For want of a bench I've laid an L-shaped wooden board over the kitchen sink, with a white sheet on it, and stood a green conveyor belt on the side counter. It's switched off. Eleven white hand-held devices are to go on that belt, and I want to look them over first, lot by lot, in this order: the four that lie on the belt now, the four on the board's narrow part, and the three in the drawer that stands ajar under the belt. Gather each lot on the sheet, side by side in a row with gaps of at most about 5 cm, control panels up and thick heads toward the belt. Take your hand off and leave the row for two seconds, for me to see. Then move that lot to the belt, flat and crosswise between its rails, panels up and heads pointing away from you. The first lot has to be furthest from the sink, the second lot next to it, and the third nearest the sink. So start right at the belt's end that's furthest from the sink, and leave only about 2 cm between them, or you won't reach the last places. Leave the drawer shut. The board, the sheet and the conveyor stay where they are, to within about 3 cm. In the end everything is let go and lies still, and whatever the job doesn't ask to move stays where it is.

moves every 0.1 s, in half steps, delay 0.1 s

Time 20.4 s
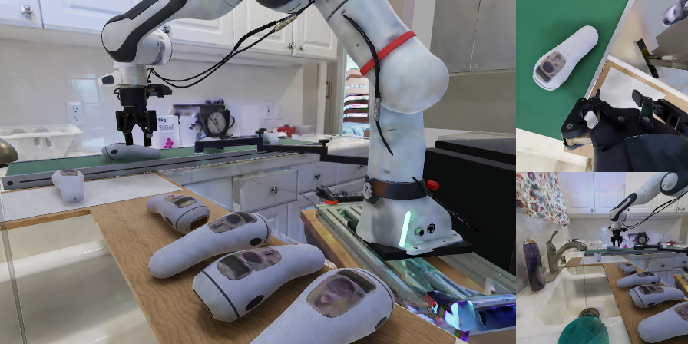C513 R410533481503600499586497450076e512438429

R538490569501556503500
R538490569502558505500
R535488569502558505500
R536490568502558505500
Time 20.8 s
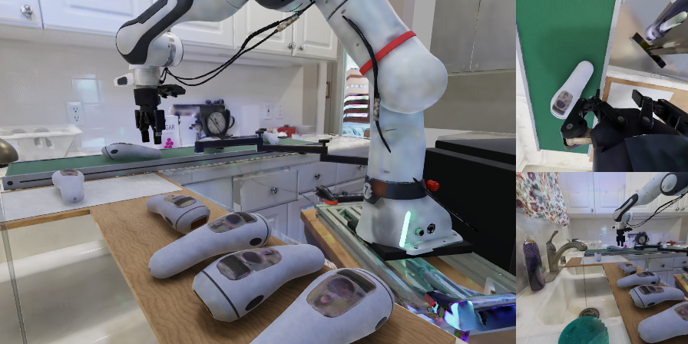C513 R416533494502600500566499425076e514437432

R536488568500558504500
R535490569500556504500
R534490571502556505500
R531490572502556505500
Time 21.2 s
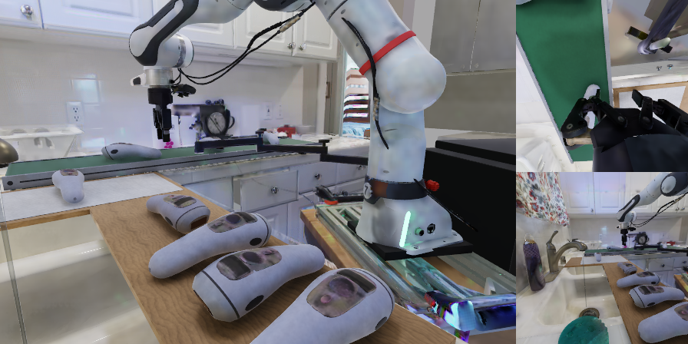C513 R422532504501600501546500411076e515436434

R531492572503558504500
R529494571503558504500
R527496575503556504500
R525498575502556505500
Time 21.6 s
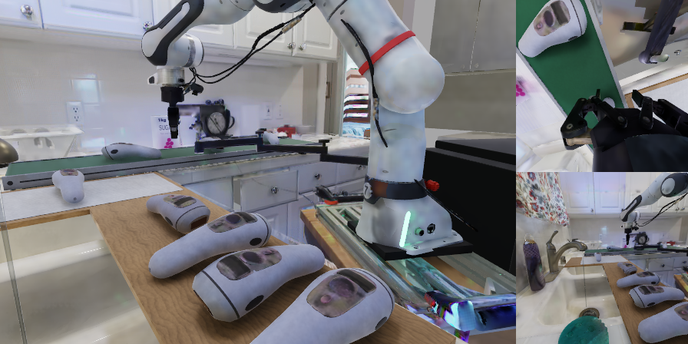C513 R428530515500600502519502402076e516436436

R523500579502556505500
R521500582503556504500
R519500586503556504500
R516498587503556504500
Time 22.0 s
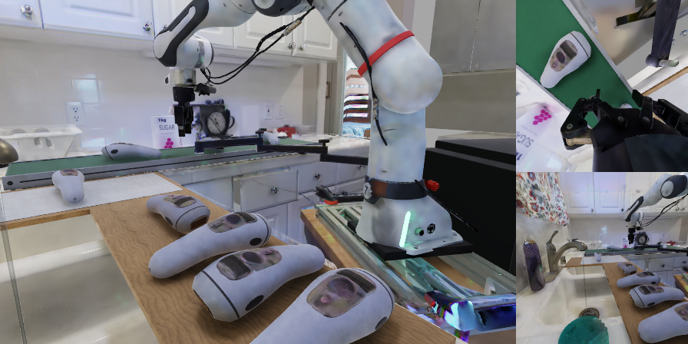C513 R435530527498600503487502401076e517437440

R514498586503556504500
R515498584503556504500
R515496584501554503500
R516496582501554503500
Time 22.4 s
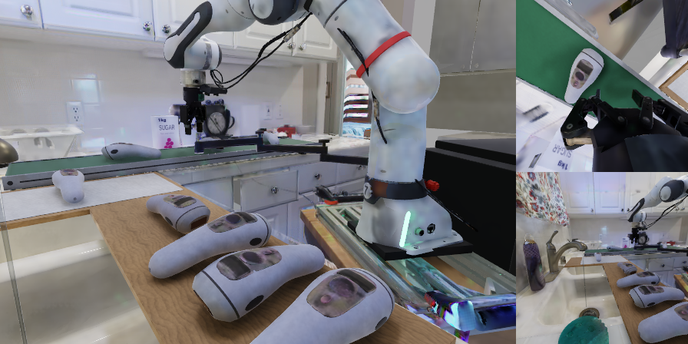C513 R440530540496600505459503409076e517440444

R516496582499554502500
R516496575499552502500
R512498566499546502500
R506498556500538500500
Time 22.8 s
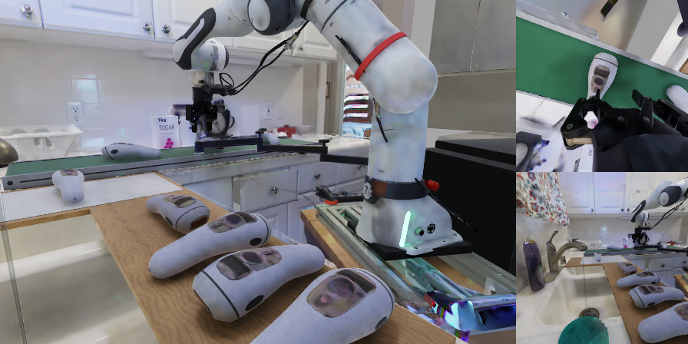C513 R446529551494600506436501423076e517443449

R497498535498524499500
R493498528498520499500
R492498523498516499500
R493498521499516497500
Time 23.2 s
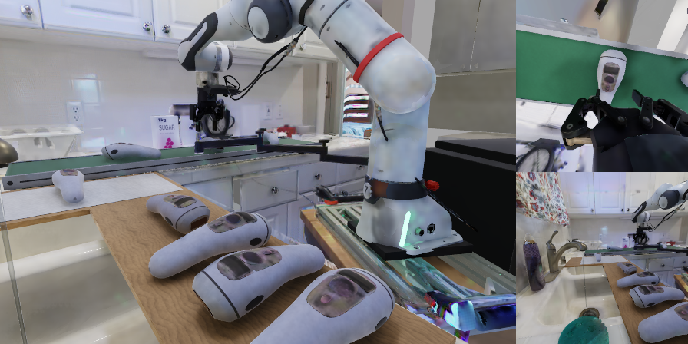C513 R448529557494600507427500432076e517446452

R495498522499514497500
R494498519499514497500
R494498519498512499500
R495498518496512498500
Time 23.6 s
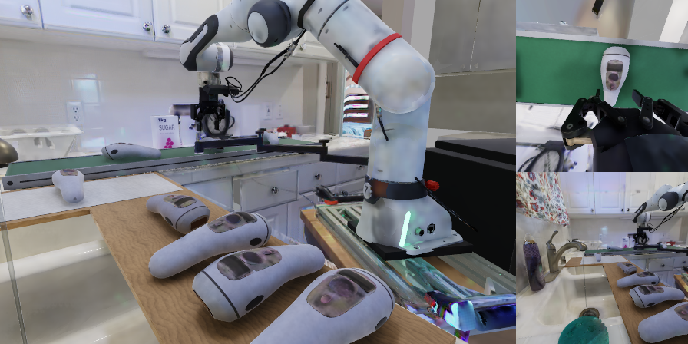C513 R449529560494600508422500438076e517447454

R494498515496510498500
R490498510499506497500
R486500504
R485500498
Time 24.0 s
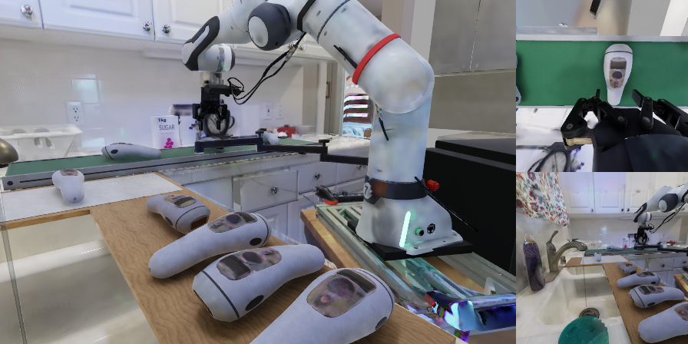C513 R450529562494600508419500442076e517449455

R485500498
R486500497
R486500497
R489498499
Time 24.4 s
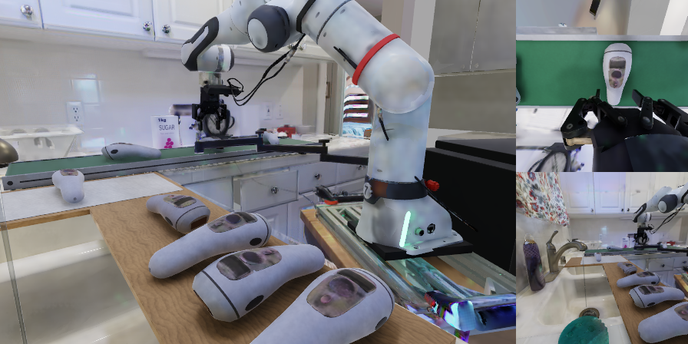C513 R449529562494600507419500442076e516449455

R494498499
hold
hold
R504498502
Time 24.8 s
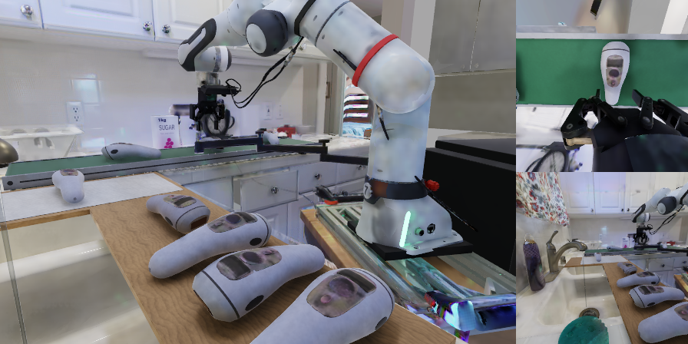C513 R448529562496600508419501441076e515451455

hold
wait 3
R503518499
R505536498
R505554498
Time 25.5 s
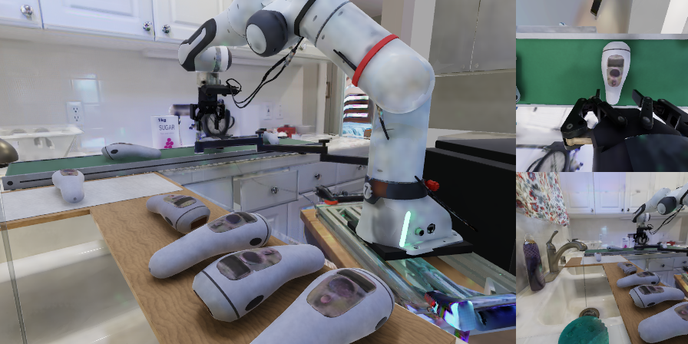C513 R448530562496600507419501442076e515452456

R504566502
R500570504
R495568504
R495556504
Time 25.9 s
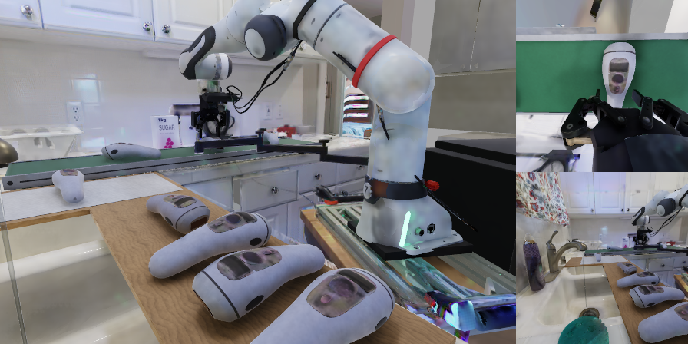C513 R449537562497600506418501443076e514454456

R495542504
R495524504503496504500
R495512504502496505500
R495504504502496505500
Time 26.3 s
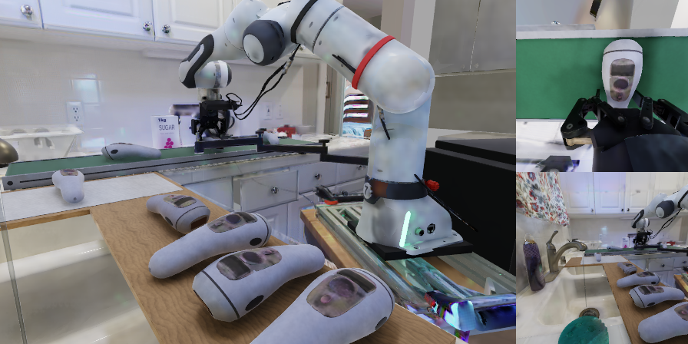C513 R449544562498600506418501443076e513456456

R495502504502496505500
R495502504503494504460
R495502504503494504460
R496502503503496504460
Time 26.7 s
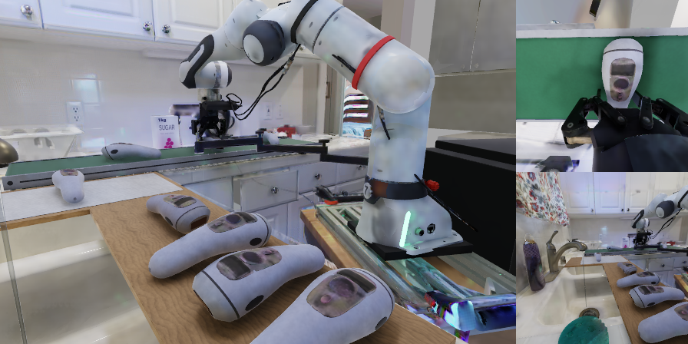C513 R449544562497600506418501442062e513456457

R500502500501498503460
R503502499502498501460
R503502499502498501460
R503502499500498500460
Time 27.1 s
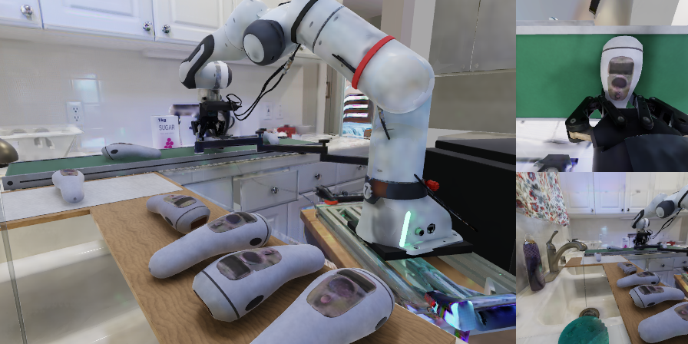C513 R448544562495600507419500442055e513456457

hold
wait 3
R503488499
R504474497
R506430494501498498490
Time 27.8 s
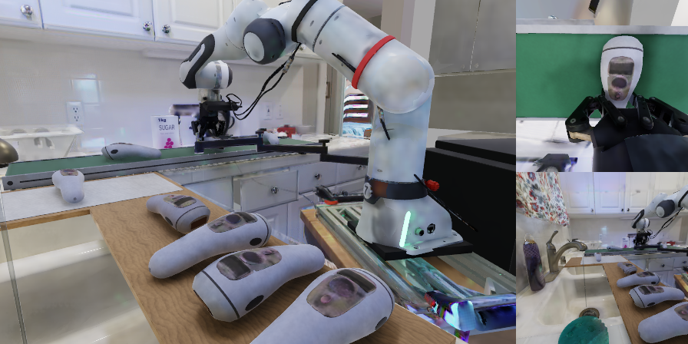C513 R448544562495600507419500441055e514455456

R506384489501496498490
R504388489
R504408484
R504440484
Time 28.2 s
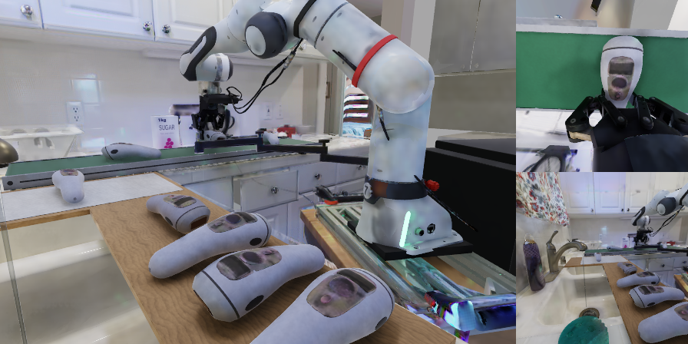C513 R448533563493599508421500439055e515452456

R507470488496502495490
R508484490497502494490
R508484490497502494490
R505482496
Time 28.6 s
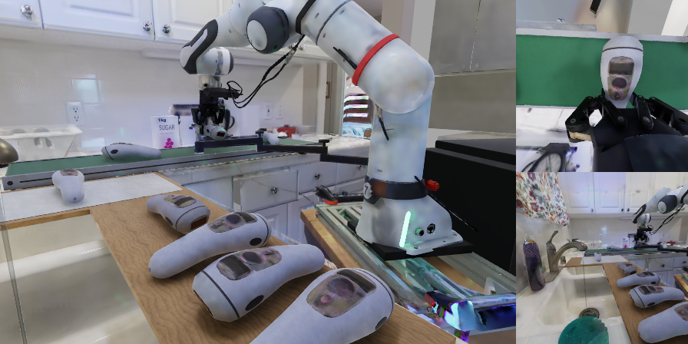C513 R449531561494600507421499439055e516450455

R499482497
R496486500
R495492502
hold
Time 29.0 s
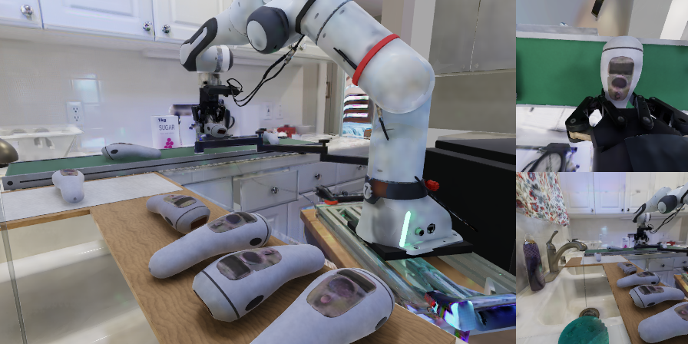C513 R449529561495600506421500439055e516450455

R499502502
R501506503
R501506503
R501506503
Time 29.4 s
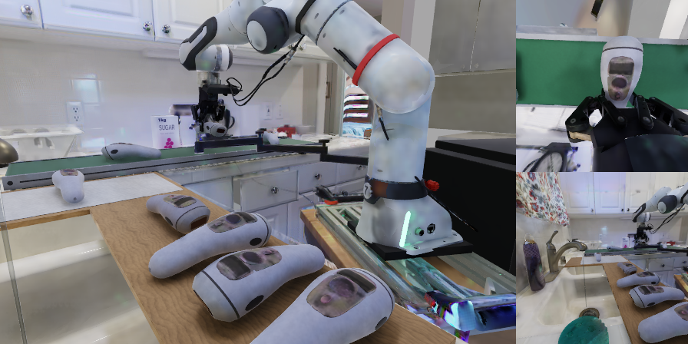C513 R449529561496600506421500439055e516450455

R501506503
R501504503
R500502504
hold
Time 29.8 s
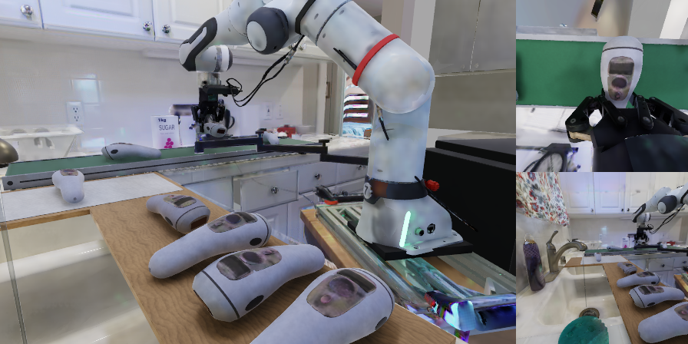C513 R449529561496600506420501440055e516450455

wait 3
R493480487500484500490
R489460474501468498490
R483456452499452497490
R478456428497444496490
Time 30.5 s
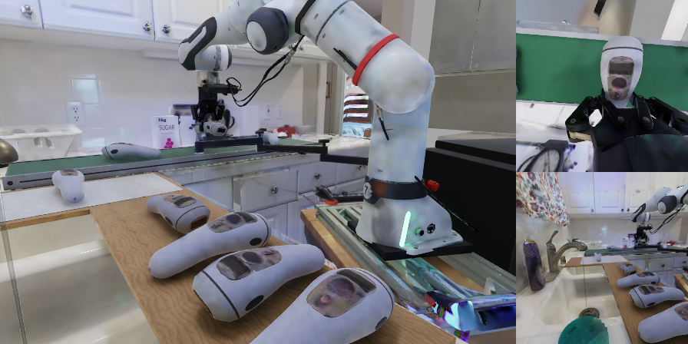C513 R448527561496600508425502434055e516450454

R476466411496440495490
R477478401495440497490
R481488394493440496490
R484494393492440498490
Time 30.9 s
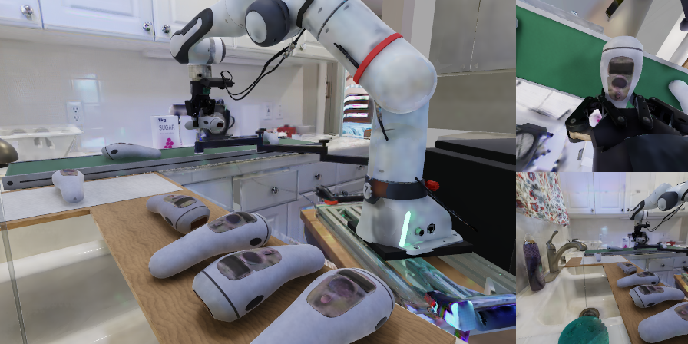C513 R443523552498600508445505417055e515446450

R485496394494438499490
R484496396494438499490
R484496397496438500490
R481496398495438502490
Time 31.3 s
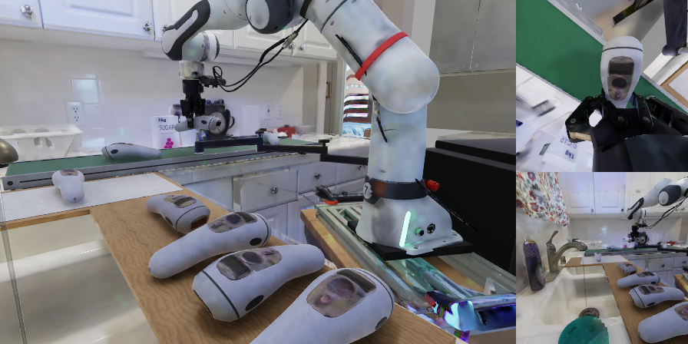C513 R439523540500600505470505405055e515442445

R481496398495438502490
R482496401495438502490
R482496401496438503490
R482494401496438503490
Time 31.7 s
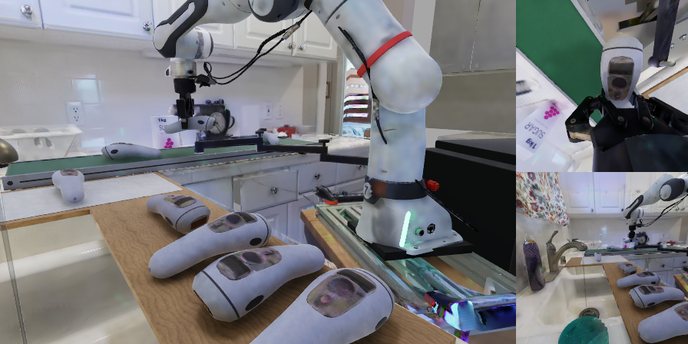C513 R434523527500600503502503400055e517437439

R482494401496438503490
R483494399495438502490
R482494401495438502490
R482496401496438503490
